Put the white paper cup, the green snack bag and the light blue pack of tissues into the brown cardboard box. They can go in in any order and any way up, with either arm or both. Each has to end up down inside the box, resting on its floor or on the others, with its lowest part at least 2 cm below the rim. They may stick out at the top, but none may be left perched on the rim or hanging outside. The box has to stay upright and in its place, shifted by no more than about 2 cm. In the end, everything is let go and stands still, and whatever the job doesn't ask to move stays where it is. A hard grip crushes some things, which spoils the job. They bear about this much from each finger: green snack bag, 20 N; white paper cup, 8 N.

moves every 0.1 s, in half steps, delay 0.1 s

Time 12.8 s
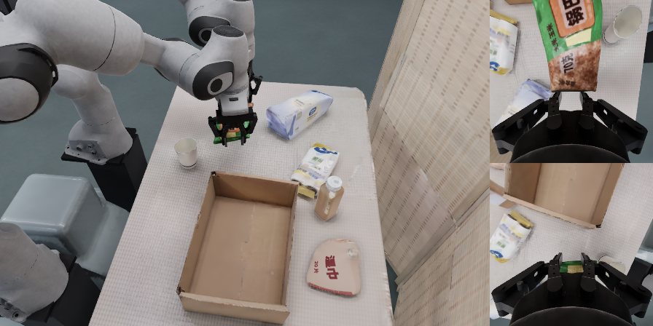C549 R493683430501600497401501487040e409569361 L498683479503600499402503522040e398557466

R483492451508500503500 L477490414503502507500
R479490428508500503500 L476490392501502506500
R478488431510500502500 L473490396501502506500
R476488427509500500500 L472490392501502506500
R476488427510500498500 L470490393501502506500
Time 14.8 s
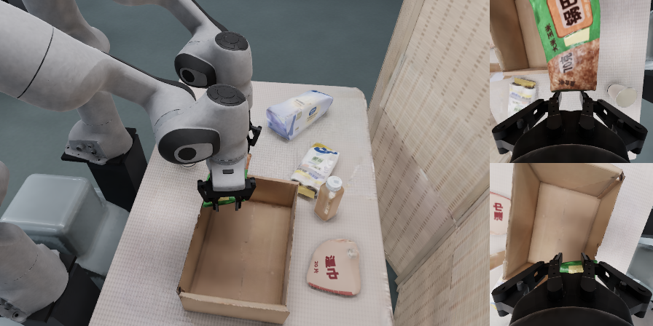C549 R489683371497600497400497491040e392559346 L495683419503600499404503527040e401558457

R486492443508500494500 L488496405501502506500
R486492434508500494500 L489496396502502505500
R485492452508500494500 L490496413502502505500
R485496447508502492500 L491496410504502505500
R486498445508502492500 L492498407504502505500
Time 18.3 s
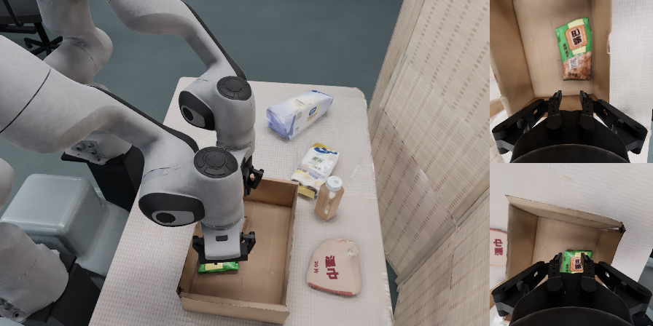C549 R489687343502600498400502493040e392559341 L496688394502600498404502528040e414563450

R470472496504500505500 L491462524504502505500
R472494497504500505500 L492486521504502505500
R474502496504498505500 L492494521504502505500
R476502495504498505500 L494494520504502505500
R476502495504498505500 L493494518504502505500
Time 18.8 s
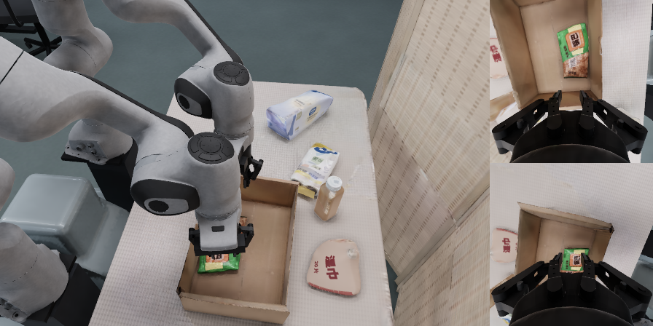C549 R488683343501600499400501493040e387558341 L495684395501600499404502528040e409561452

R479502496 L494492516
R483500497 L498492510
R488496499 L498490505
R494494501 L499492503
R496494502 L500494500
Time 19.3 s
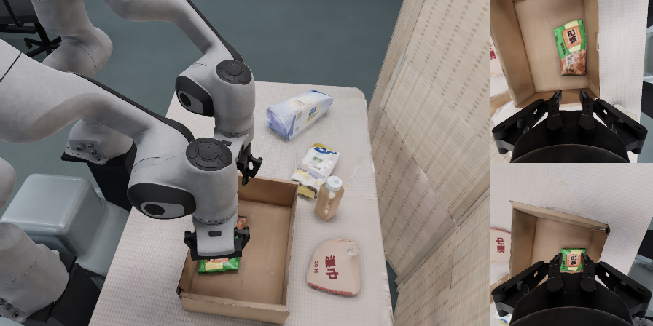C549 R485683343499600500400499492040e386558341 L495683397500600500404500529040e409560452

hold
hold
hold
hold
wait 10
R496502521500502500540 L513504518500502500540
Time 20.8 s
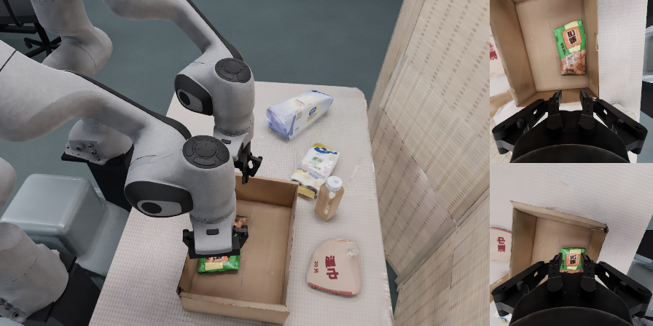C549 R485683343500600500400500492040e385557342 L495683397500600500404500529040e408560452

R490502542502502499540 L525504537500504500540
R477500582503504501540 L553502575502510499540
R467498613503506501532 L573502605504514498533
R457496635504506498523 L595500631505518496525
R450492645504506498514 L607500643505520496517
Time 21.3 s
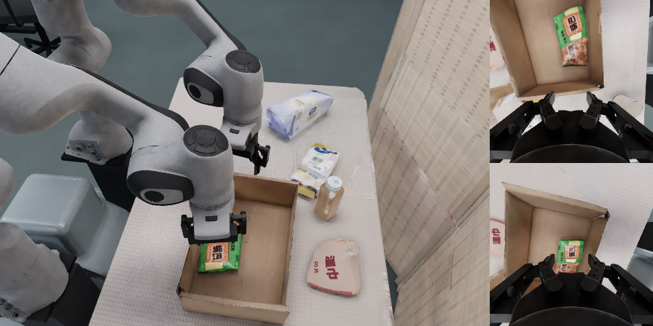C549 R482684357498600502400499493080e384557344 L502683410500600501406500534076e410561455

R447490642503506497505 L616500648506522495509
R448488639503508497500 L619502649508524494500
R451488636502508495500 L620504646509524496500
R453490635502508495500 L621504645509526496500
R454490634504508494500 L623504644509526496500
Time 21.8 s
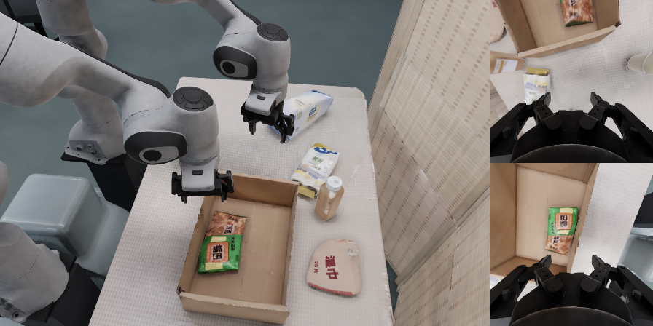C549 R473683385497600504400498495085e381557348 L521683440503600503411502545085e418563460

R456492638504508494500 L624504646509526496500
R461490638506508493500 L625504648510526498500
R464490641506508495500 L625504648510524498500
R468492645506508495500 L628504649510524498500
R470496649507510497500 L628506651510524498500
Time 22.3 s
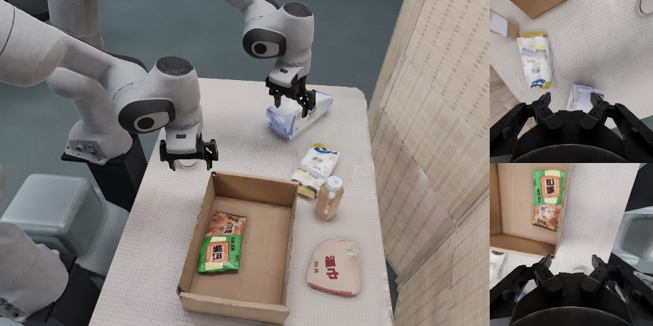C549 R463682410499600506400499498085e380557352 L541682469507600505418503557085e429570467

R472500653507510497500 L630506650510526498500
R473502652507508497500 L631506652510526498500
R476512644505506498500 L633516651510526498500
R481520635505506498500 L633526651510524498500
R492552604505506498500 L625544639510522498500
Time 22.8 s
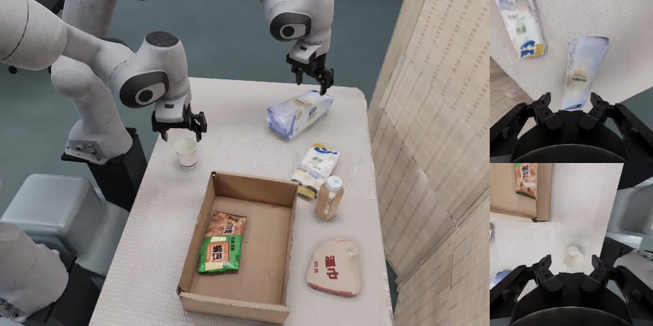C549 R454682435499600510400499501085e385559356 L560683498510599507427502568085e443582476

R501580576503504497500 L617558625510522498500
R510588546 L598556597508518499500
R513586529 L582548571508514499500
R515556519 L560528541506510499500
R516528517 L544510520506506499500
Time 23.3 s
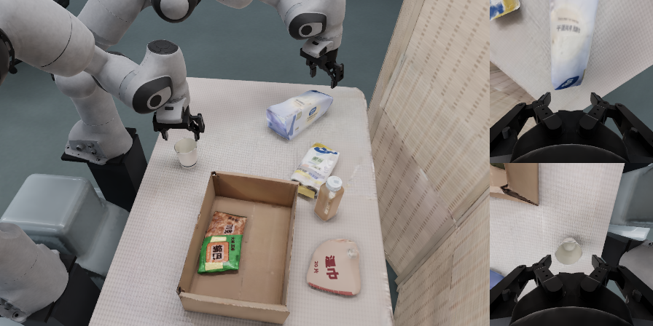C549 R452695443498600510400498502085e396563361 L573693516511599508434501575085e453597483

R516506517504502494500 L532498508506504499500
R514496518504502494500 L524492505505504498500
R511494515504502494500 L519492503506504499500
R509498511 L516494502506502499500
R504502505 L513498501
